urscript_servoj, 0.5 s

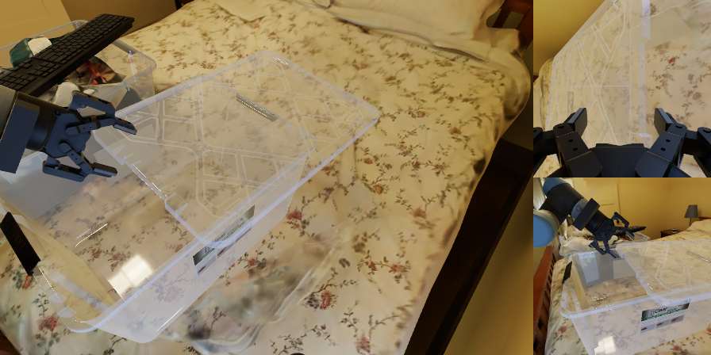R joints -180 -96 125 -161 -114 92, 527 38 318, 62 -40 -68, -73 3 -68, 75. Camera 408 -396 718, 47 40 -79, 65 -76 0
servoj([-3.1367, -1.6697, 2.1764, -2.8147, -1.9834, 1.6080])
rq_move(30)

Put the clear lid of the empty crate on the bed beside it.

servoj([-3.1658, -1.6190, 2.1823, -2.8809, -1.9575, 1.5779])
rq_move(31)
